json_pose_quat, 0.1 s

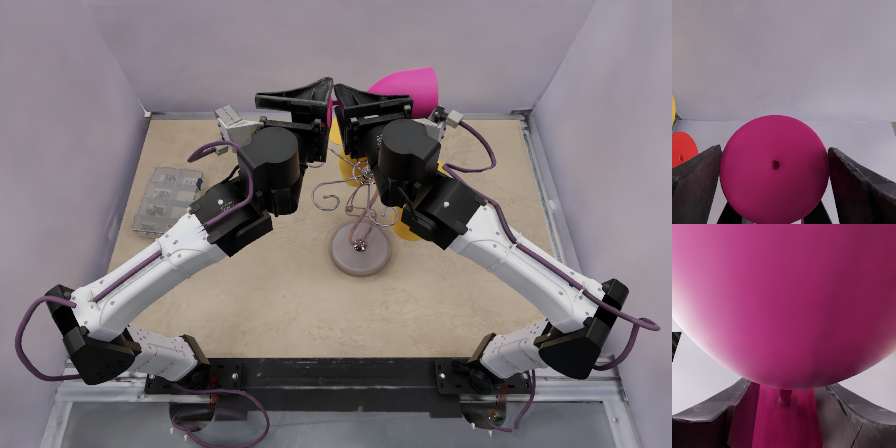R 339 -8 477, 98 21 -2, -1 -2 -100, 40. L 330 26 477, 99 -12 -2, 2 -3 100, 75. Camera -165 5 968, 49 0 -87, 0 -100 0
{"right": {"position": [0.339, -0.008, 0.477], "rotation": [0.543, -0.558, 0.444, -0.443], "gripper": 0.040}, "left": {"position": [0.330, 0.026, 0.477], "rotation": [0.516, 0.541, 0.468, 0.471], "gripper": 0.075}}

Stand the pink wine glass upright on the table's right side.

{"right": {"position": [0.335, -0.006, 0.480], "rotation": [0.550, -0.557, 0.441, -0.439]}, "left": {"position": [0.334, 0.033, 0.480], "rotation": [0.513, 0.529, 0.477, 0.479], "gripper": 0.061}}
